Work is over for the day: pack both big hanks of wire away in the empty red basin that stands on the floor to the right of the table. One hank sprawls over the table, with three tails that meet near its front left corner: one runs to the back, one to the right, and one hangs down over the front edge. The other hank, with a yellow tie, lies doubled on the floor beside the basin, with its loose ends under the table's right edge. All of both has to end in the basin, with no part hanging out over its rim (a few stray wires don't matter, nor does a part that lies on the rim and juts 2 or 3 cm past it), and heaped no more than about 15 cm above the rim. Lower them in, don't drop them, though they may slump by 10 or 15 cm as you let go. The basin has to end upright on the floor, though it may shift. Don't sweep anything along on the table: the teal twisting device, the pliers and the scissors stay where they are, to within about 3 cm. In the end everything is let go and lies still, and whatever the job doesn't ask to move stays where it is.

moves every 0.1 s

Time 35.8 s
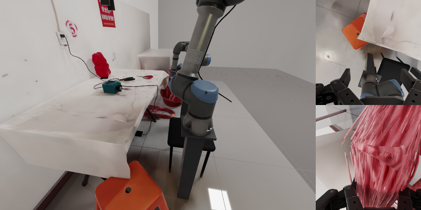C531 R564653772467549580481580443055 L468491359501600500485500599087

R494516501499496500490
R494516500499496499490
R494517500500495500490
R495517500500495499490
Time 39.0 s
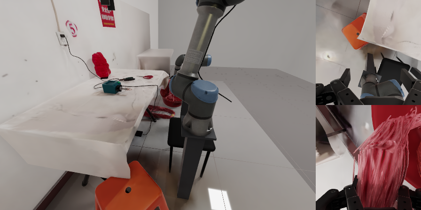C531 R554697768435557549519576437054 L468491359501600500485500599087

R501520494498494498490
R502520494498494498490
R502520494498494499490
R501521494498493499490
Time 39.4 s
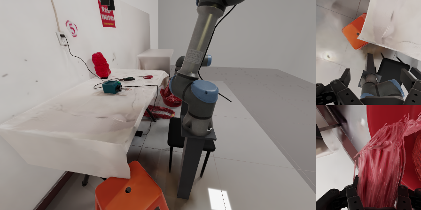C531 R554702767432559544525575439053 L468491359501600500485500599087

R501522493498494498490
R501521493497494498490
R502521493497495498490
R502521494497494498490
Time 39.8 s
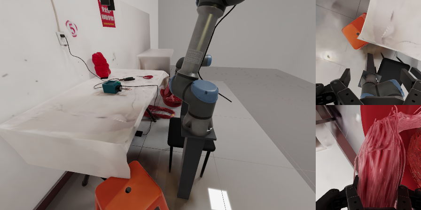C531 R554708766430561538531573440053 L468491359501600500485500599087

R502522493498494498490
R502522493498494498490
R502521493498494498490
R502521493498494497490
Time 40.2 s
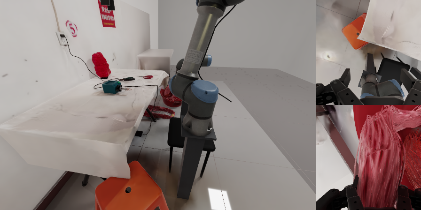C531 R555713764429562533537572441053 L468491359501600500485500599087

R502519493498494498490
R502520493498495497490
R503520493498495497490
R502521493498495496490
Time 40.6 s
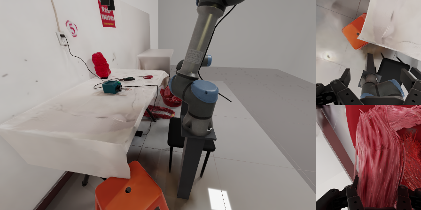C531 R556719763429565526544570444052 L468491359501600500485500599087

R502521494498494496490
R502521494497494496490
R503522494498494496490
R503519494498495497490
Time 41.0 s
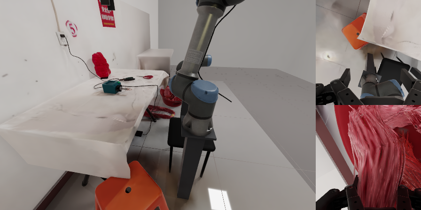C531 R556725762430569520551568447052 L468491359501600500485500599087

R503519494498495497490
R503519494498495496490
R503521493498495495490
R503522493498495495490
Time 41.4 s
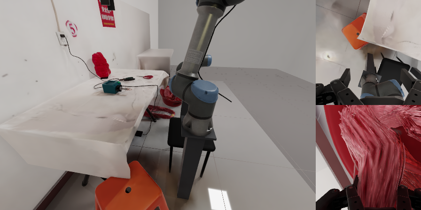C531 R558731761432572515557565449052 L468491359501600500485500599087

R502521493498495495490
R502521494498495495490
R502517494498496496490
R502517494498496496490
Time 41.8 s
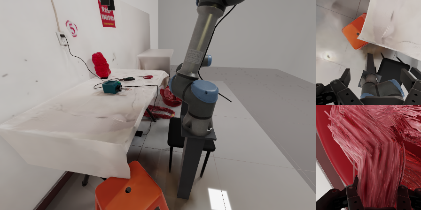C531 R559736760435575511563561452052 L468491359501600500485500599087

R503518493498496495490
R504520493498496494490
R504520494498496494490
R503519494498496495490
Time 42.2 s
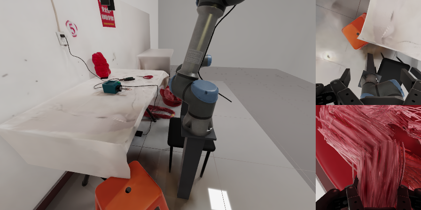C531 R560742759440579507569556454052 L468491359501600500485500599087

R503519493498496495490
R503517493499497496490
R502512494499498497490
R501511494499498497490
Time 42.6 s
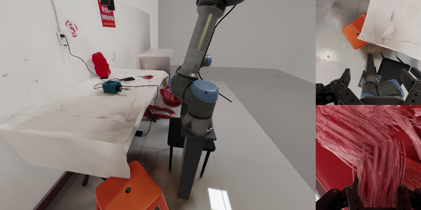C531 R561746758443582505573553457052 L468491359501600500485500599087

R501511494498498497490
R502513494499498497490
R502512494499498497490
R502511494499498497490
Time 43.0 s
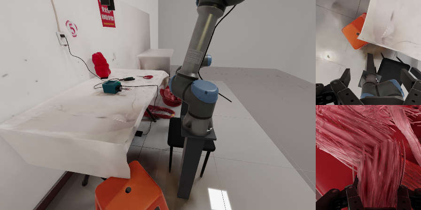C531 R562749757445584504575551458052 L468491359501600500485500599087

R501510495498498497490
R501510495498499498490
R501509495499499498490
R501508495499499498490
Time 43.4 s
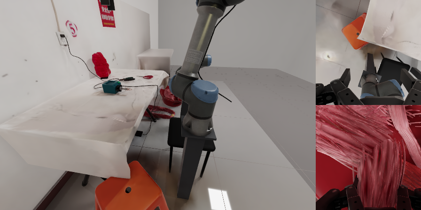C531 R563751757448585503577549459052 L468491359501600500485500599087

R501508495
R501508495498499498490
R500506495
R500506495
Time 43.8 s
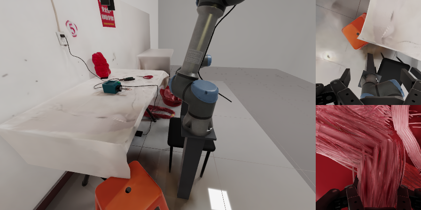C531 R563752756449586502578547460052 L468491359501600500485500599087

R500506496499499499490
R500506496
R500506496499499498490
R500506495
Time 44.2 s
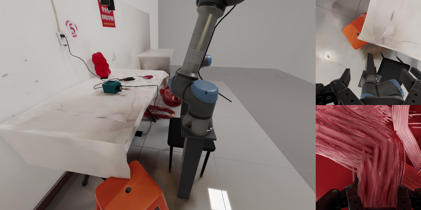C531 R564753756450587501579546460052 L468491359501600500485500599087

R500506495
R501506495
R501506495499499498490
R501507495
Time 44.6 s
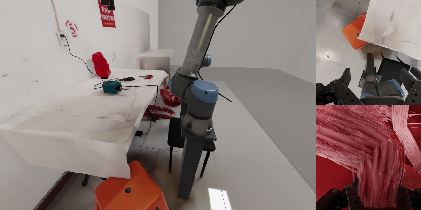C531 R564754756451587501580545461052 L468491359501600500485500599087

R501507495
R500505497
R500505496
R500504496
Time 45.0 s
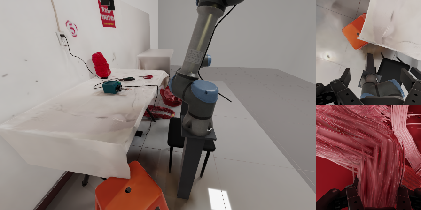C531 R564755756452588501580545461052 L468491359501600500485500599087

R500504496
R500504496
R500504496
R500503496
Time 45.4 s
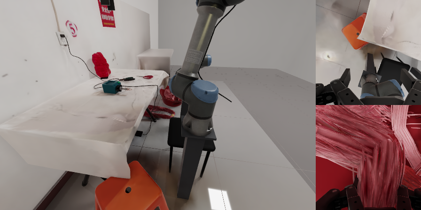C531 R564755756452588501580545461052 L468491359501600500485500599087

R500503496
R500503496
R500503496
R500503496
R500503496499500499535
R500502497499500499535
R500502498499500499536
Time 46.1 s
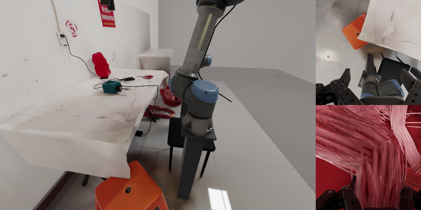C531 R564756755452588501581544461067 L468491359501600500485500599087

R500500499499500500527
R500500499499500500514
R500502497
hold
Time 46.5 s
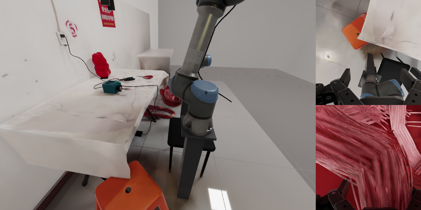C531 R564756755452588500581544461087 L468491359501600500485500599087

hold
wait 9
R504491500
R509482501
R517466502
